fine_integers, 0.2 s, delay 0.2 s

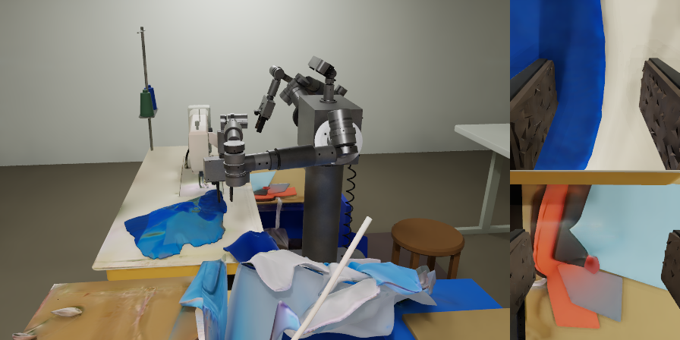R 170 -531 356, 35 0 -94, 0 -100 0, 61. L 376 145 265, 0 4 -100, -99 -14 0, 39. Camera 429 1714 951, -10 -93 -34, -99 11 0
16978,-53135,35571,30906,-5,5555,6078,37570,14496,26466,-23513,20424,404,3872

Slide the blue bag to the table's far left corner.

16973,-53108,35566,30915,26,5553,6011,37577,14493,26092,-23471,20464,404,3816
